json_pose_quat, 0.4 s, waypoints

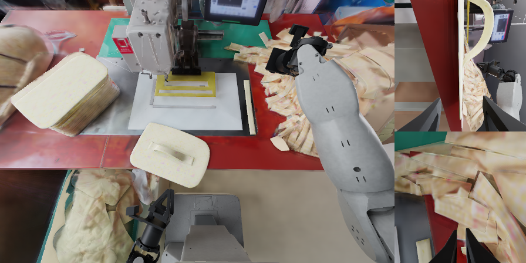R 691 -241 105, 65 -15 -74, -27 -96 -4, 9. L 228 146 4, 94 -34 -1, 1 -1 100, 44. Camera 261 54 516, 35 0 -94, 1 -100 0
{"right": {"position": [0.691, -0.241, 0.105], "rotation": [0.030, 0.924, -0.133, 0.357], "gripper": 0.009}, "left": {"position": [0.228, 0.146, 0.004], "rotation": [0.574, 0.582, 0.408, 0.407], "gripper": 0.044}}

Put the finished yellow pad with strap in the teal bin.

{"right": {"position": [0.694, -0.244, 0.115], "rotation": [0.026, 0.918, -0.146, 0.367], "gripper": 0.010}, "left": {"position": [0.229, 0.148, 0.004], "rotation": [0.574, 0.584, 0.404, 0.407]}}
